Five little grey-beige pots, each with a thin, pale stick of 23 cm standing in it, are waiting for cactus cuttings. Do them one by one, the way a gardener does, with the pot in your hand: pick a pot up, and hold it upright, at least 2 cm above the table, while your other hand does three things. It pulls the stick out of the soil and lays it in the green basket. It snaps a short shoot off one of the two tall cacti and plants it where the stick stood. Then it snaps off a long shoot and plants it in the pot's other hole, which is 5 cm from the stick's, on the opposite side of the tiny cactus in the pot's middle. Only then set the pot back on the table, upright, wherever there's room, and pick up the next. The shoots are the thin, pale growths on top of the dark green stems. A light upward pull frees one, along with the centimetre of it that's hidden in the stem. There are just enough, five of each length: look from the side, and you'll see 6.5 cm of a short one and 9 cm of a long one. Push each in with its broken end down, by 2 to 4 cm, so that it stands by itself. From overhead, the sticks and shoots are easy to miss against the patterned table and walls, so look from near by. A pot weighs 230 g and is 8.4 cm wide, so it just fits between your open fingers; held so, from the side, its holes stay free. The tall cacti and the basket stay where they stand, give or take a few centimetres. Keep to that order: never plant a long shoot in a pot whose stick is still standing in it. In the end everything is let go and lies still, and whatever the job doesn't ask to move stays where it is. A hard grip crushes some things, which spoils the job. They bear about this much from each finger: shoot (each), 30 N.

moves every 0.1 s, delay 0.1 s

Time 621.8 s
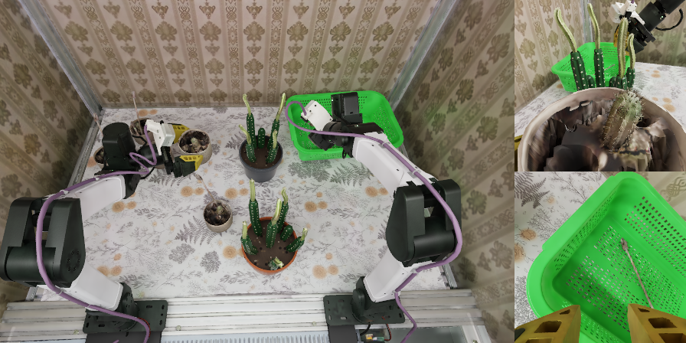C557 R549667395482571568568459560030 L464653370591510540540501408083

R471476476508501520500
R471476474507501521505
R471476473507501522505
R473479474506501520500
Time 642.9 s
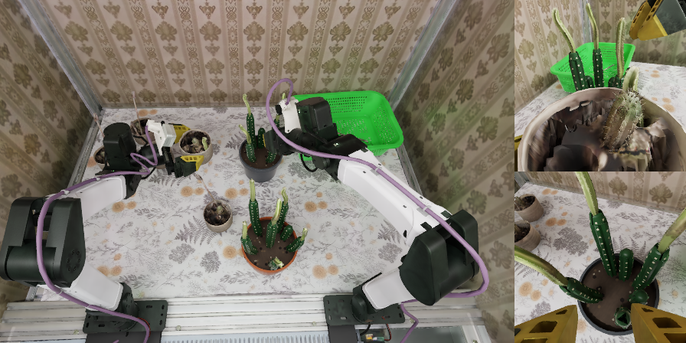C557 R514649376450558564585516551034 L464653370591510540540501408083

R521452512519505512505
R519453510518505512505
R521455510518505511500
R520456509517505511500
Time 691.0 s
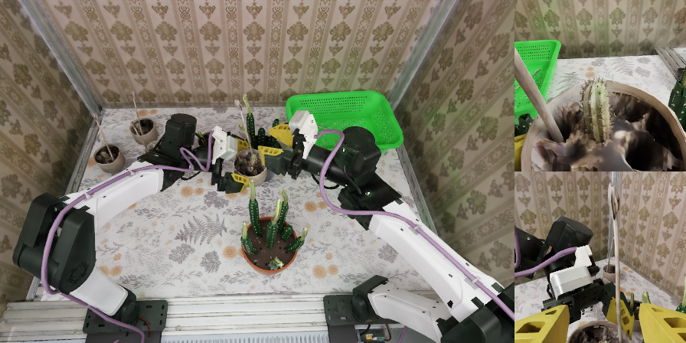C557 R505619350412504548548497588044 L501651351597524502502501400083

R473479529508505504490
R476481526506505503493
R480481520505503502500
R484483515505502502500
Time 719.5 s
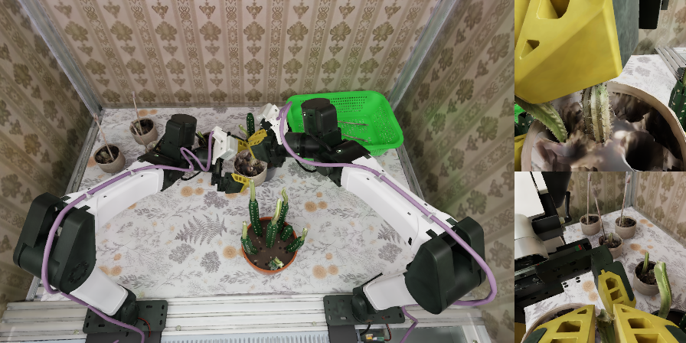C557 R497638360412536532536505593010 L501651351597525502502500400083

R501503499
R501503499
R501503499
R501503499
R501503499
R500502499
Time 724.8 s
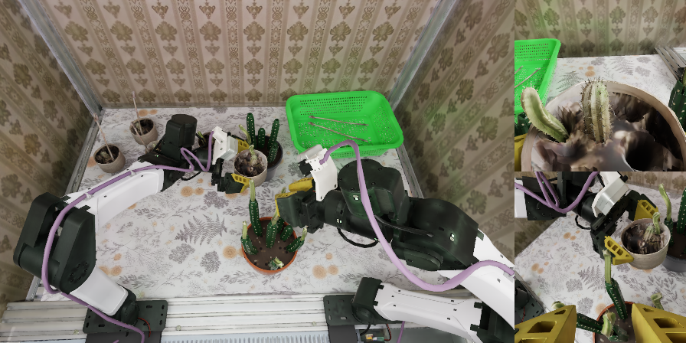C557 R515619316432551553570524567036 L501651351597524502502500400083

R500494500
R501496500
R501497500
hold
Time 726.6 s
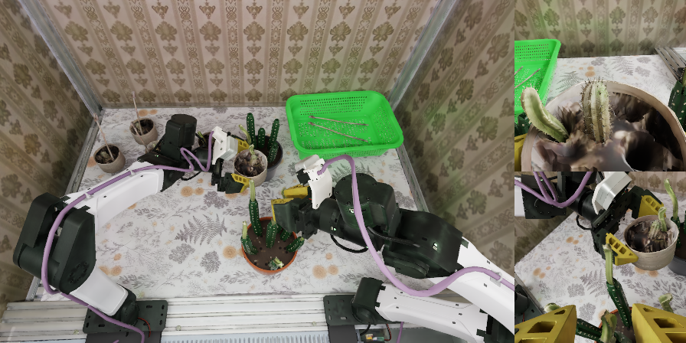C557 R513625317429546554569527568036 L501651351597524502502500400083

R497523499498498497500
R497520498498498497500
R497517498498498497495
R497515498498498497495
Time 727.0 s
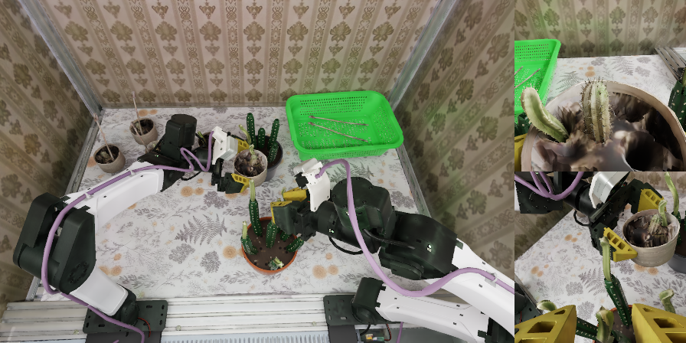C557 R513628317429546553569527568035 L501651351597524502502500400083

R498515498498498497490
R498516498498498497490
R498514498498498497490
R498508498499498498490
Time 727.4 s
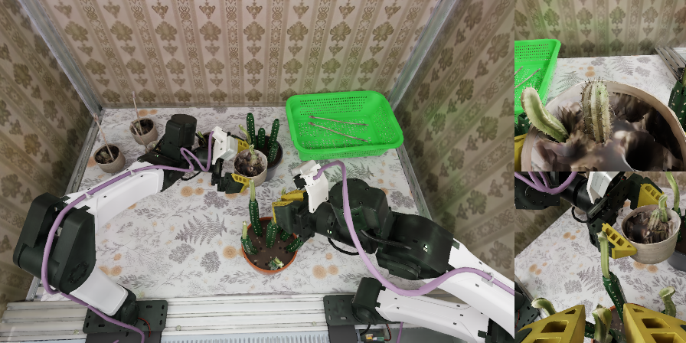C557 R513630317430548553569526567022 L501651351597524502502500400083

R499502499499499499490
R499502499499499499491
R499502499500499499495
hold
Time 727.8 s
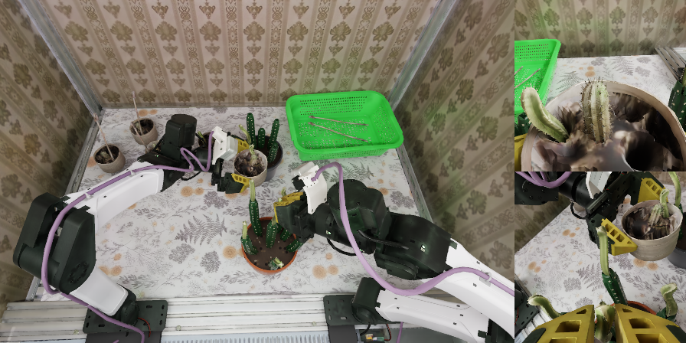C557 R513631317430549552569526568011 L501651351597524502502500400083

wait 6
R500497500
R500493500
R501485500
R502476499
R502470499
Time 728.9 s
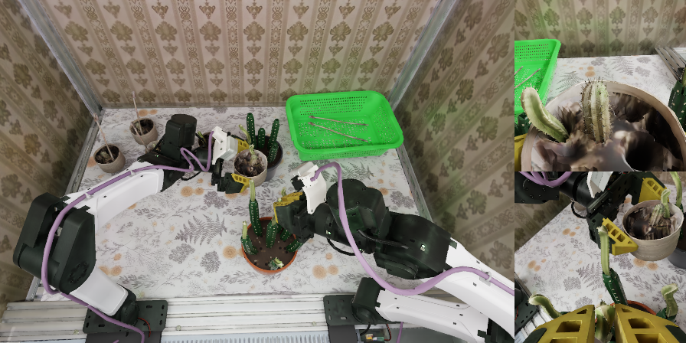C557 R513631316430550552569525568011 L501651351597524502502500400083

R503465499
R500461506502498503500
R498457512502496503500
R494471524503490500500
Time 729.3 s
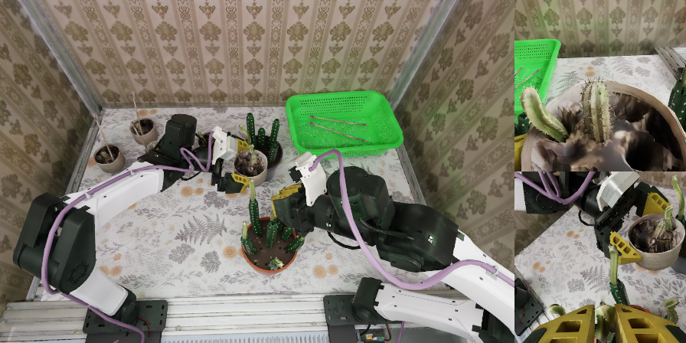C557 R512624317430550551568525569011 L501651351597524502502500400083

R489486531503485498500
R485498530503482497500
R480494528504478499500
R476485529507476502500
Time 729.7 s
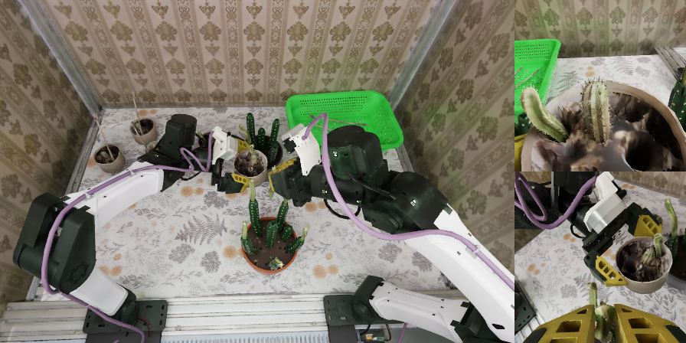C557 R509623330428553545563523574011 L501651351597524502502500400083

R479475528510478505500
R479476528510478505500
R481480525509480504500
R484483524508482504500
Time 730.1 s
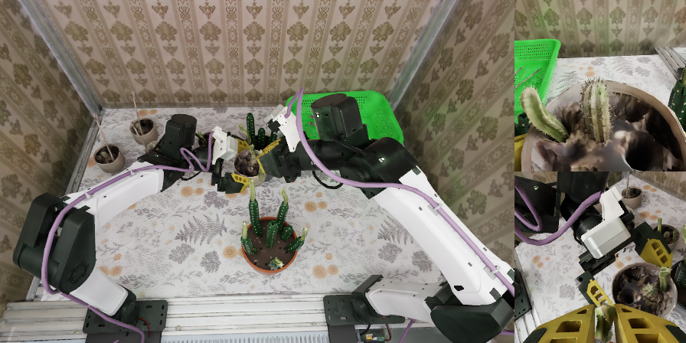C557 R503622340421553532548520586011 L501651351597524502502500400083

R487485519507485504500
R492486511506489504500
R495491506504492503500
R498494503504495503500
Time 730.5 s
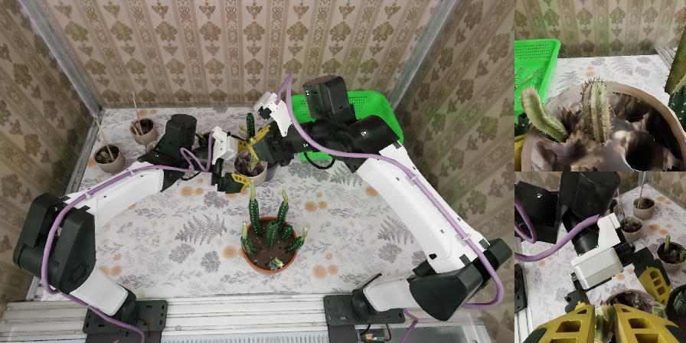C557 R499622346417551524537517591011 L501651351597524502502500400083

R498497505503496503500
R499500506502497503500
R499505506
R499509506
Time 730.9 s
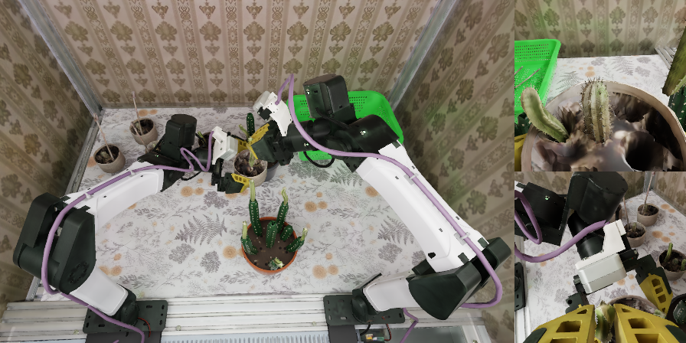C557 R498621346415548522532514594011 L501651351597524502502500400083

R499509506
R500506506
R500503505
R501501505
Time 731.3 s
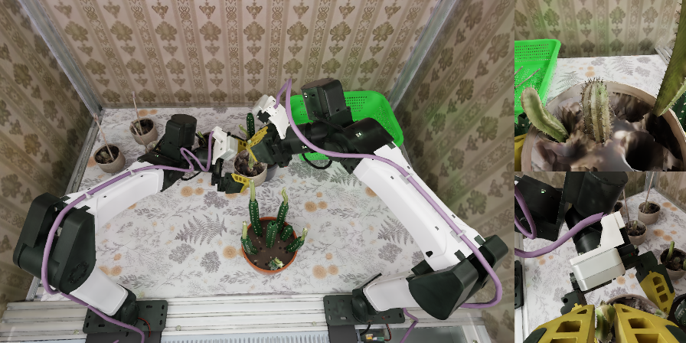C557 R498624347415548521532514594011 L501651351597524502502500400083

R501500504
R501501504
R501501504
R501501503
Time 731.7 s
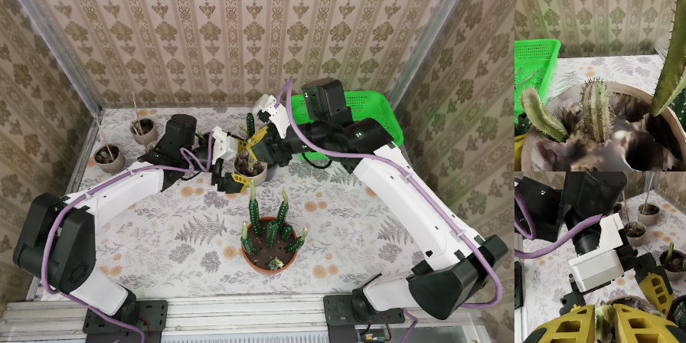C557 R498624347415548521531514594011 L501651351597524502502500400083

R500502502
hold
hold
hold
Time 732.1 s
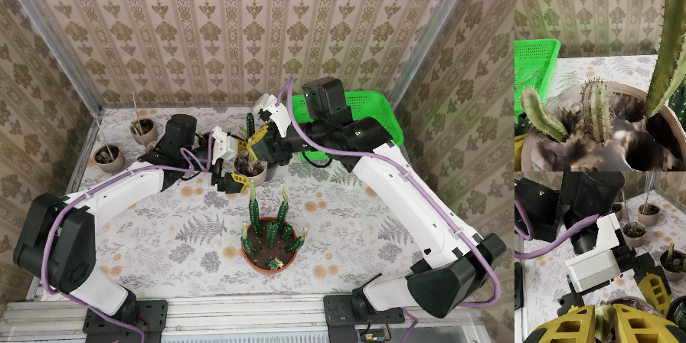C557 R498624348414547521531515594011 L501651351597524502502500400083

hold
R497506501498499499500
R495511502497499498500
R494514502496499498500
R494511500497499498500
R495508499498499498500
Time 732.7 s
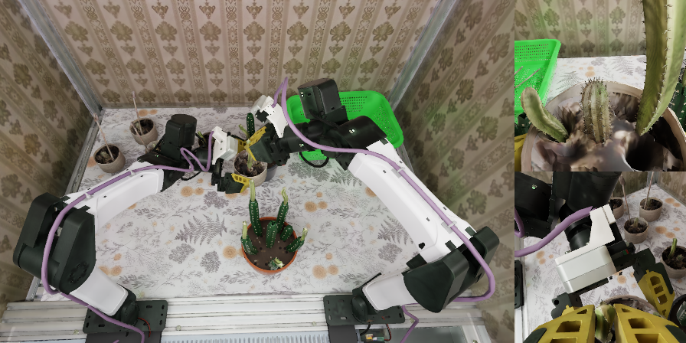C557 R497627349415549519531517594011 L501651351597524502502500400083

R496507500
R496508501498499498500
R496509501498499498500
R495509501498499498500
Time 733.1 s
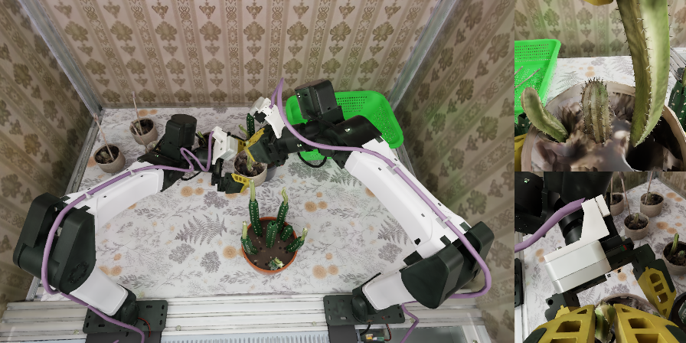C557 R496630350416551518531519593011 L501651351597524502502500400083

R496505499
R497502498
R498501498
R497501498
R498501497
R498501498
R498501498
R498501498
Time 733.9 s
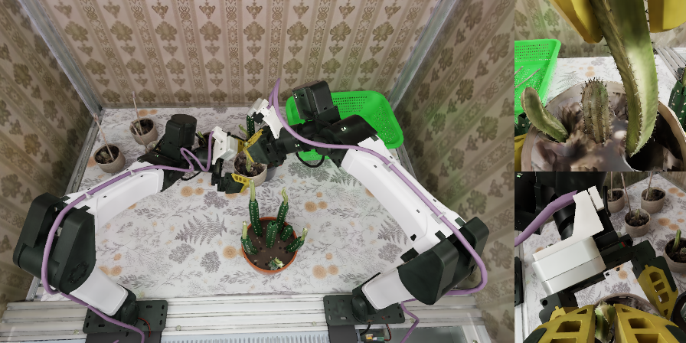C557 R496632351416552517531520593011 L501651351597524502502500400083

R499500498
hold
hold
hold
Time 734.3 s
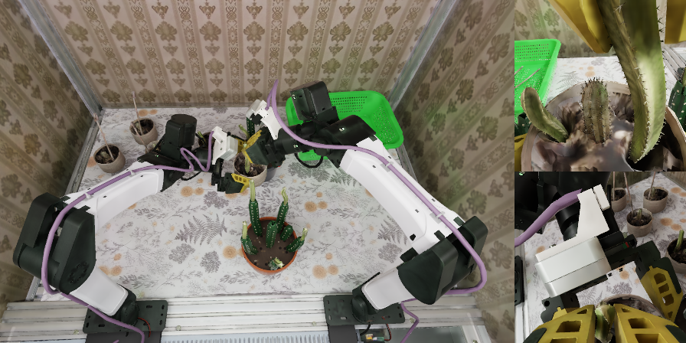C557 R495632350416552516530520593011 L501651351597524502502500400083

R502506500498501499500
R502510501497501498500
R502514501496501498500
R502517501495501497500
R503516501496501497500
R502515501496501497500
R502515501496501497500
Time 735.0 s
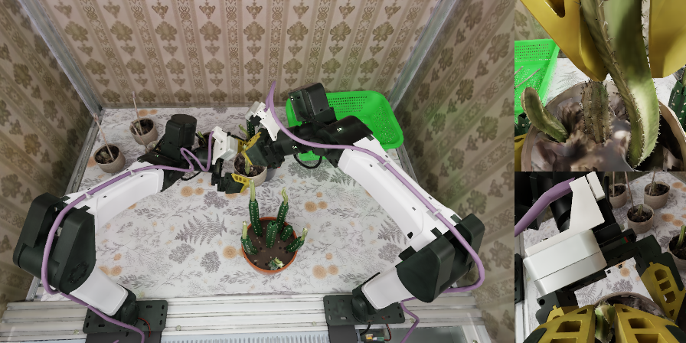C557 R495634350416553515530521593011 L501651351597524502502500400083

R502517501495501497500
R502518501495501497500
R502516500495501497500
R502512500496501498500
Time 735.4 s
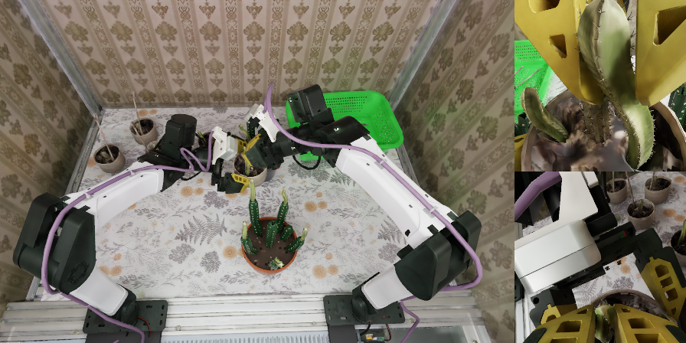C557 R495636351417554514530523593011 L501651351597524502502500400083

R502509500497501498500
R502509500497501498500
R502509500497501498500
R502509500497501498500
R502509500497501498500
R502509500497501498500
R502506500
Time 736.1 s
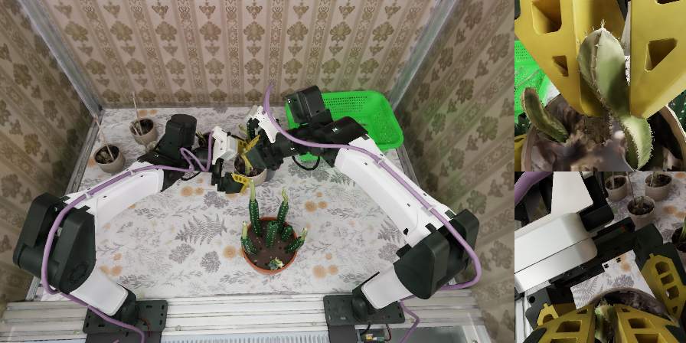C557 R495638351418555513531524592011 L501651351597524502502500400083

R502501499
R502500499
R502500499
R502500499
R502500499
R502500499
R502500499
R501500498
R501500498
hold
R501500499500500500510
R501499499500500500510
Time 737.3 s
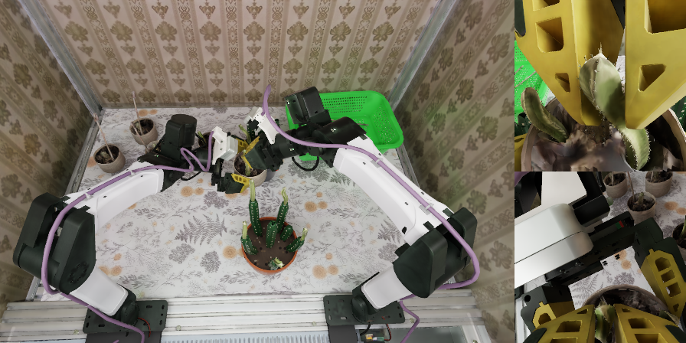C557 R495639351418556513531524592011 L501651351597525503503500400083

R501499499500500500507
hold
hold
hold
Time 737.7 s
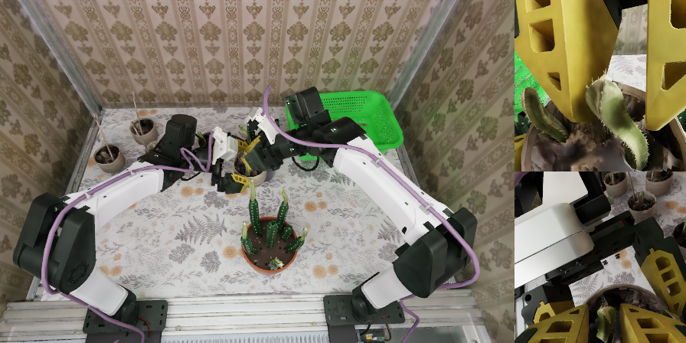C557 R495639351418556513531525592019 L501651351597525503503500400083

R507489498
R514479497
R521467494501500501500
R526455494503500503500
R522452493505499504500
R510448489511501511512
